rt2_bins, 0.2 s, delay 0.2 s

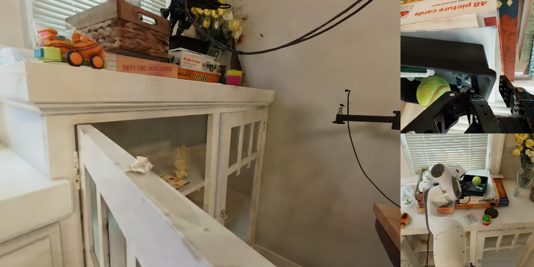R 839 -229 170, 50 -41 -76, 48 87 -15, 32. Camera 383 491 -33, 40 -89 -19, -91 -42 5

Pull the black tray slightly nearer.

0 128 128 128 128 128 128 161
